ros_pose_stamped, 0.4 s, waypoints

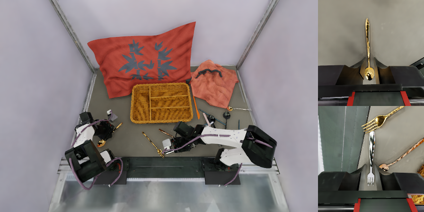R 87 -88 25, -14 46 -88, 96 28 -1, 27. L 179 345 27, 37 -33 -87, -64 -77 2, 26. Camera -165 -2 963, 50 4 -86, 0 -100 -4
right_pose: {position: {x: 0.0868, y: -0.0875, z: 0.0248}, orientation: {x: -0.584, y: -0.773, z: -0.145, w: 0.201}}
right_gripper: {position: 0.0269}
left_pose: {position: {x: 0.1788, y: 0.3452, z: 0.0267}, orientation: {x: 0.911, y: -0.324, z: 0.238, w: 0.095}}
left_gripper: {position: 0.0263}

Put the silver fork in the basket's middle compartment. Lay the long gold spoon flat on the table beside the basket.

right_pose: {position: {x: 0.0878, y: -0.0838, z: 0.0126}, orientation: {x: -0.594, y: -0.764, z: -0.150, w: 0.204}}
right_gripper: {position: 0.0262}
left_pose: {position: {x: 0.1829, y: 0.3478, z: 0.0135}, orientation: {x: 0.914, y: -0.315, z: 0.241, w: 0.090}}
left_gripper: {position: 0.0260}
